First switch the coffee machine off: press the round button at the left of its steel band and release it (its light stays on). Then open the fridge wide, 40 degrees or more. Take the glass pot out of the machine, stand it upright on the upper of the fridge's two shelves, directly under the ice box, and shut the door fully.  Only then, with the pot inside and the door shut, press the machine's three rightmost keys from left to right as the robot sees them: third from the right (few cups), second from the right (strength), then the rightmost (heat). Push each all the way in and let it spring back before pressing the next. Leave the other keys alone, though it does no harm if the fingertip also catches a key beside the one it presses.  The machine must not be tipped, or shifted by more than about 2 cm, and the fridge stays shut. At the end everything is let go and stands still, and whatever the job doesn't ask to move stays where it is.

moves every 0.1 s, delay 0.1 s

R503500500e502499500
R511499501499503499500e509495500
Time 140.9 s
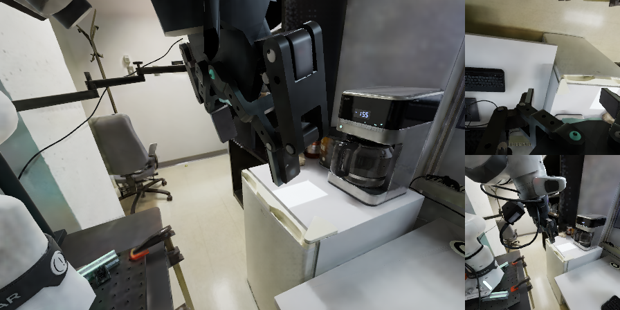C524 R504523294518596521450490586088e374440274

R524497502499505498500e520489501
R541495504498509496500e533482502
R558493508497512495500e549476505
R573493513496514494500e564471509
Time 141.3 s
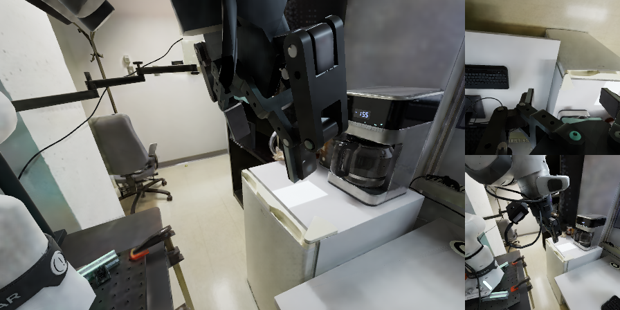C524 R509523295522595520454492589088e378438274

R586495519496516492500e578469515
R597498527496517491500e589470524
R604502538496517489500e598474533
R609506550497516487500e603481543
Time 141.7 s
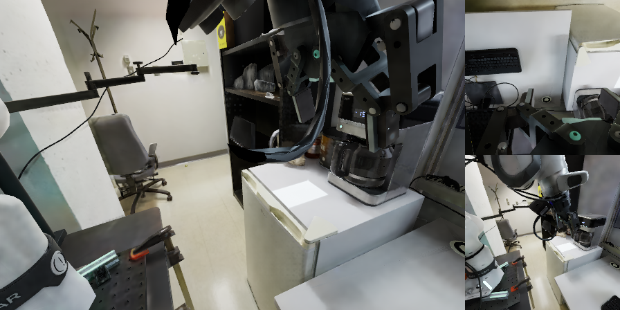C524 R531520301534593515468496595088e395431277

R610511565499515486500e606489553
R607516580501513484500e605500563
R601522594504510483500e601511571
R573519570503506488500e574512554
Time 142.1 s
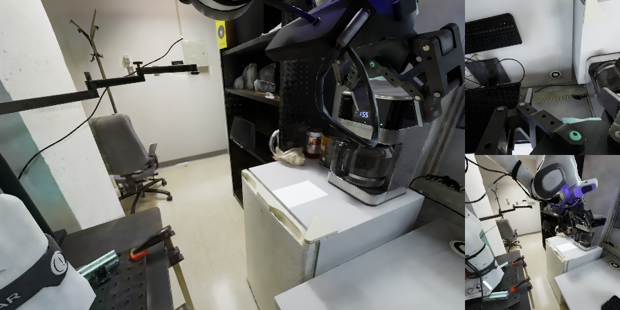C524 R559522321550586510481499598088e421427290

R565524577505504488500e568521556
R558525588508503487500e562528561
R553527608511501485500e559537570
R542536623513498485500e556546576
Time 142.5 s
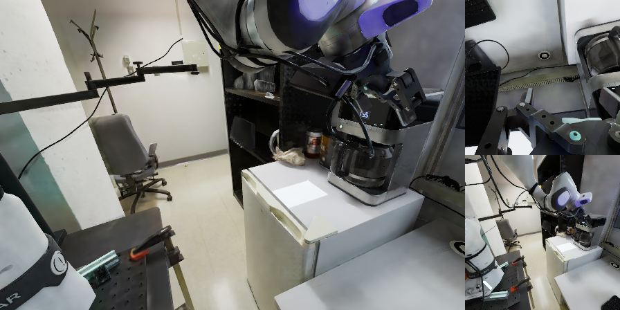C524 R576530347560579514485494599088e441432306

R530544625514496487500e550553578
R518547618515495489500e542557574
R508546607515495491500e533557566
R500541594515495493500e524553556
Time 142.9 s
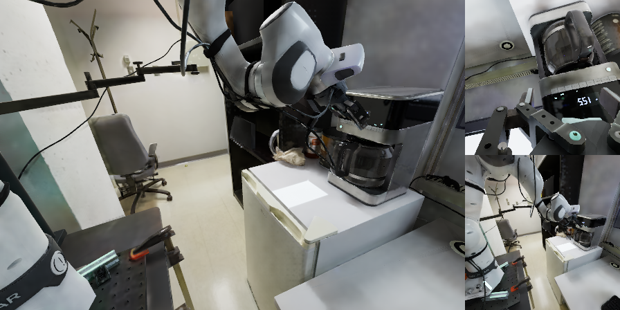C524 R580543384567568528478482596088e453445326

R496534577513495495500e517547546
R497525559510495496500e511538535
R500514540507496497500e507527523
R504503522504498497500e504516513
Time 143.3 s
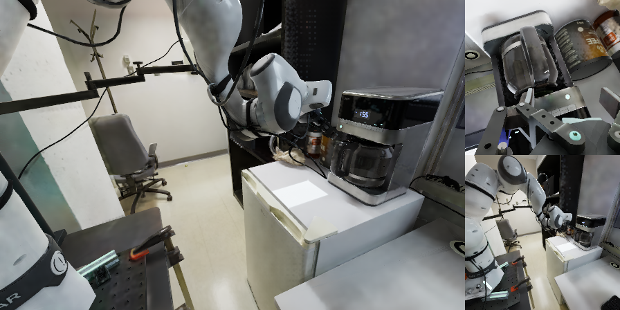C524 R576555406567562540473471592088e458457340

R506496510503499497500
R506493504
R505493502
R505495501
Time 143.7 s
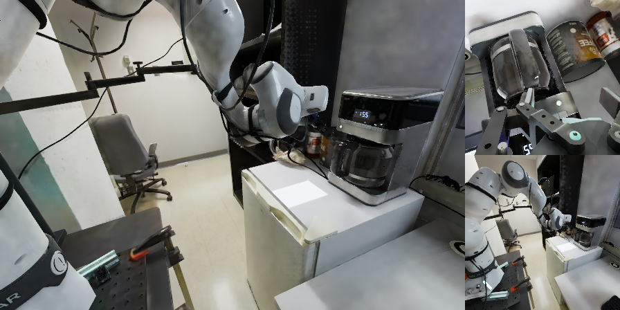C524 R576556410568560543471469590088e459460342

R504495501
R504497501
R502498501
hold
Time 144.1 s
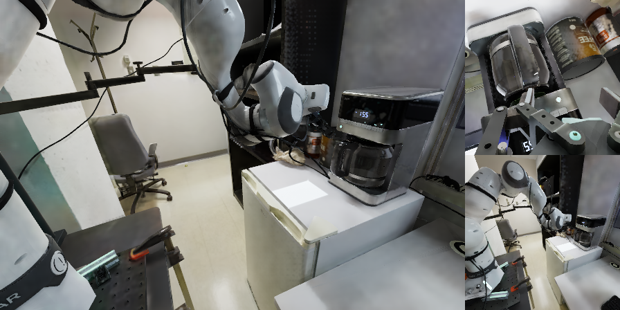C524 R577555410568559543471468590088e459460342

hold
hold
hold
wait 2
R507501502499501500460
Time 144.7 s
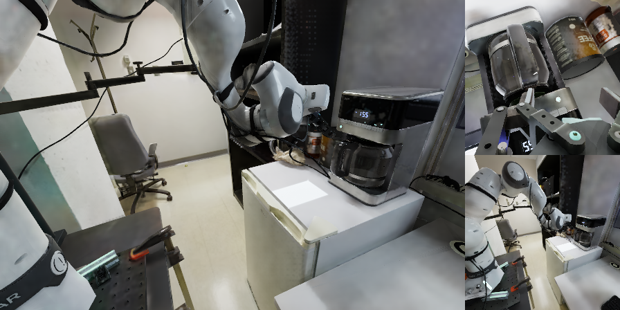C524 R577555410569559543470468590088e459461343

R515502503499501500460
R523504505499501501460
R527506506499501501460
R523506505499501501460
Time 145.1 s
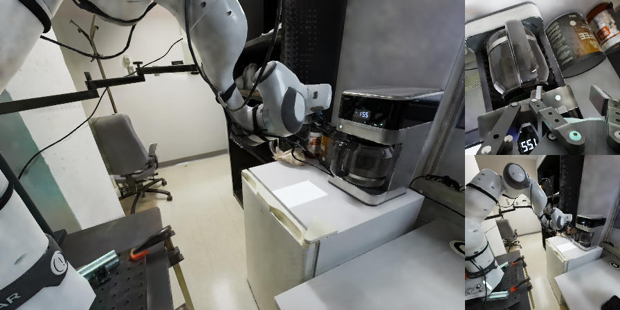C524 R580555412569558543471469590062e461462343

R521505505500500501460
R518505506500500502460
R514504505499500502462
R514502504499500502471
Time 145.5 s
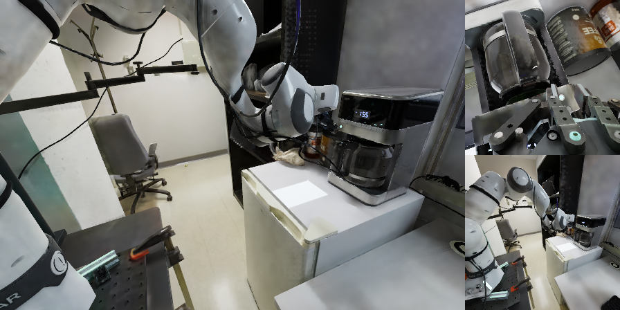C524 R586556413570558543471468590025e464466342

R512501504499500502481
R509502503499500502490
R508502502
R507503502
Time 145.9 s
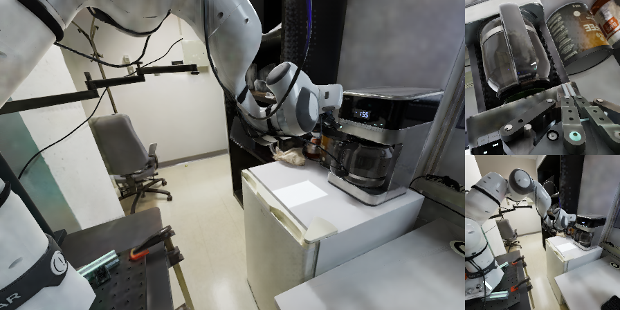C524 R588556414569558543470469590000e466467342

R507503502
R507502501
R508502501
R509502501
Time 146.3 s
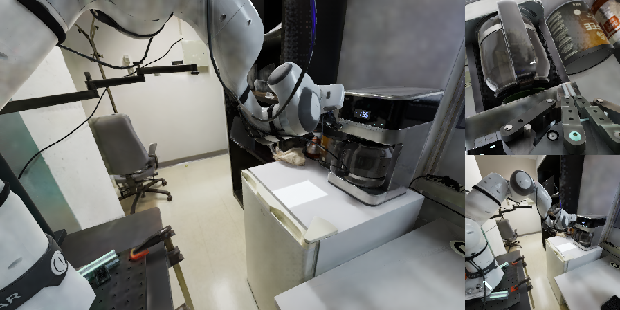C524 R590556415569558543470469590000e467468342

R507502501
R505502500
R503502500
R503502499
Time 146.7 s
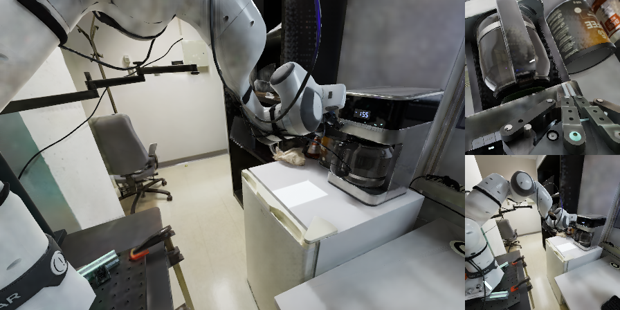C524 R591556415569558543470469590000e468469341

R503502499
R503501499
R503501499
R503499498
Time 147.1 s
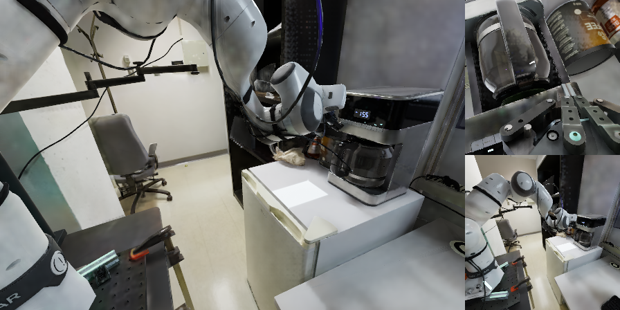C524 R591556416569559543471469590000e469469341

R503499498
R495498495
R488498492
R473500488499501501500
R459502485498500502500
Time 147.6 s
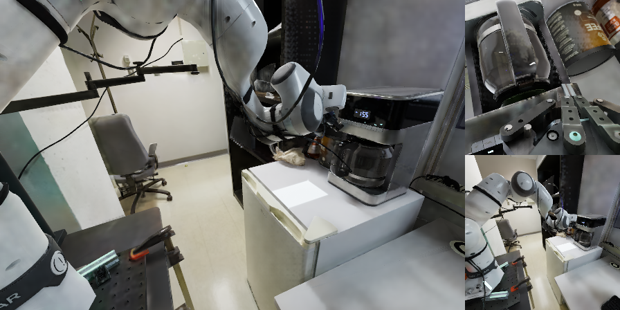C524 R591557415569559543471469590000e468469341

R459500486498501502500
R454504490495500506500
R452507494492500509500
R452510496490500511500
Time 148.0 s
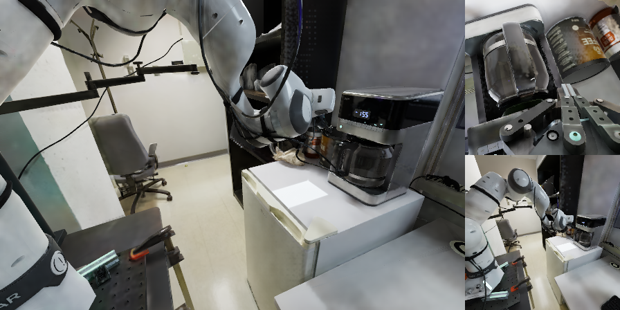C524 R582560415567562542470471591000e463466343

R449514498488499513500
R447517501486498514500
R449517501486497514500
R449517501486497514500
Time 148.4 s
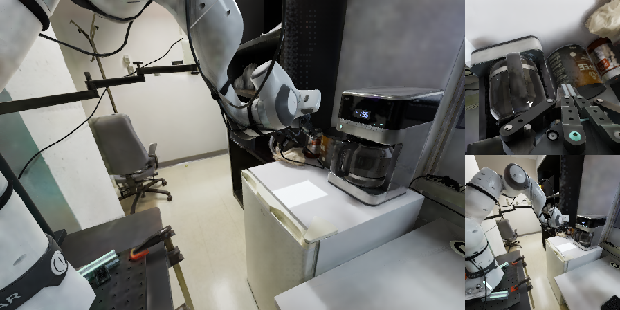C524 R570566417559573535473477594000e459461343

R449518502486496514500
R451517501486496513500
R452518501486496513500
R452518501486496514500
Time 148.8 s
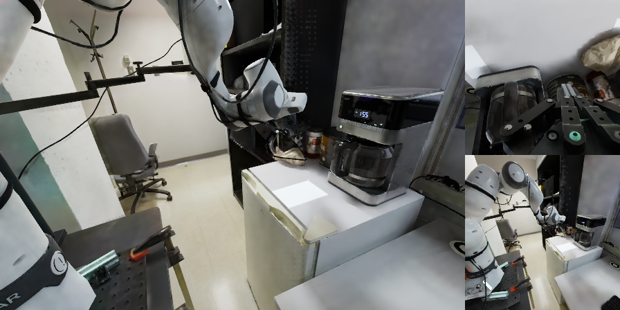C524 R557573420548584525474486596000e457458342

R456517502486496513500
R456517505487496514500
R456518506487496514500
R458518507488496514500
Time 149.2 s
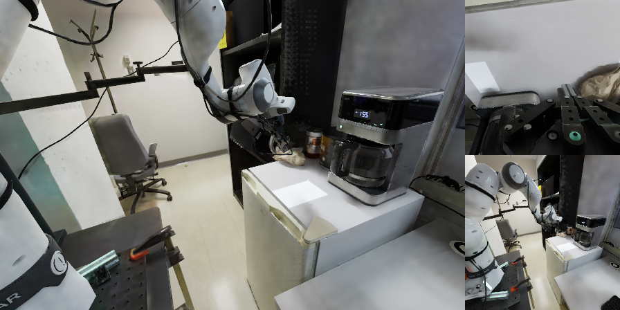C524 R545579422536592514473496596000e455458343

R458520509487496514500
R458523510487495514500
R461524511488496514500
R460528512488496514500
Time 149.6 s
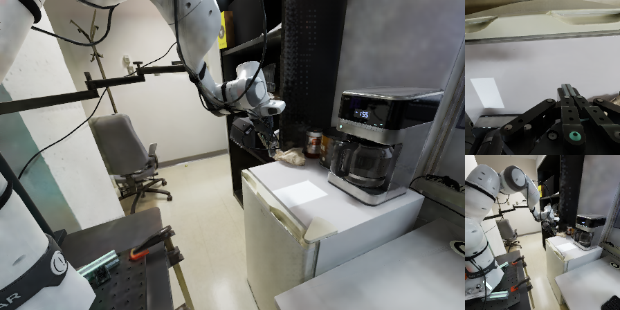C524 R533584424524597502470505595000e455460345

R460530513488496515500
R460531514488496515500
R471524512492497511500
R475524510494498509500
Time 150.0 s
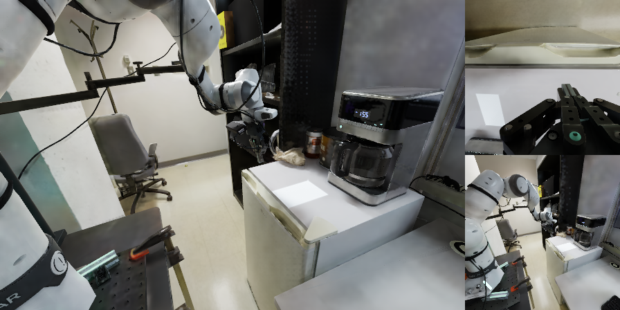C524 R522592427511599490467513594000e456465349

R478523507495499509500
R478522505495499509500
R479520506496499508500
R482517506497499507500
